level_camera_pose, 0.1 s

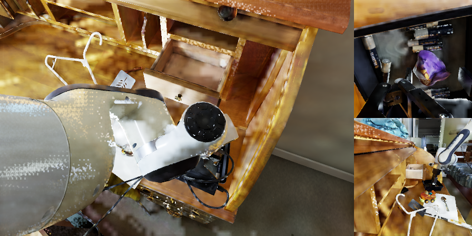R 51 662 229, 3 98 19, -93 -4 37, 63. Camera 700, -1 89 46, 100 1 0
R513665307503598519407496537063

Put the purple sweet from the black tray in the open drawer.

R515670309503598519407496536064
